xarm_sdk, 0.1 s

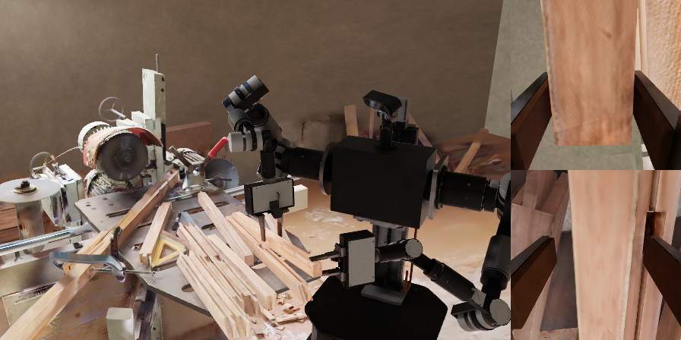R 611 -173 64, 6 10 -99, 83 -56 -1, 49. L 734 18 73, 72 -70 -2, 5 9 -99, 38. Base. Head -35 31. Camera 1922 492 808, -82 -45 -34, -48 88 0
right.set_servo_cartesian([610.7, -173.3, 64.0, -179.7, -6.6, 55.8])
right.set_gripper_position(561)
left.set_servo_cartesian([733.8, 17.6, 73.3, -91.4, 5.6, -134.2])
left.set_gripper_position(437)
base.move(0.0, 0.0, 0.0)
head.move(-35.4, 31.4)

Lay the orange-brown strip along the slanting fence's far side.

right.set_servo_cartesian([610.7, -173.0, 61.7, -179.8, -6.6, 55.8])
right.set_gripper_position(572)
left.set_servo_cartesian([733.9, 17.8, 73.4, -91.4, 5.7, -134.2])
left.set_gripper_position(384)
head.move(-35.2, 31.4)
